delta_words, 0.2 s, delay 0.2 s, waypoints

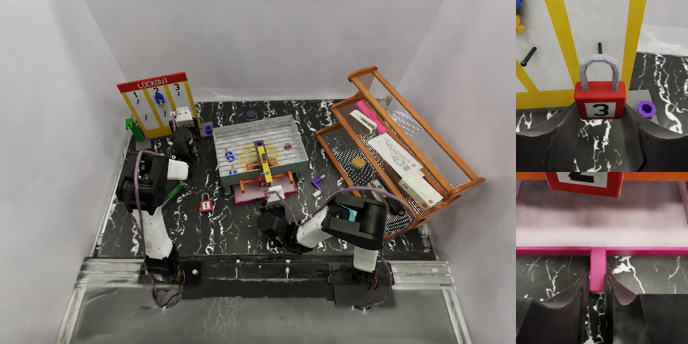R 21 938 426, -20 34 92, 98 0 21, 16. L -289 834 714, -21 7 97, 98 3 21, 42. Camera 962, -2 86 52, 100 2 0

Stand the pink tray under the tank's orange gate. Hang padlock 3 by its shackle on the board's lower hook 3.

R right 1 down 2 away 4 tipaway 0 close 5 L down 2 ccw 1 tipright 1 close 42
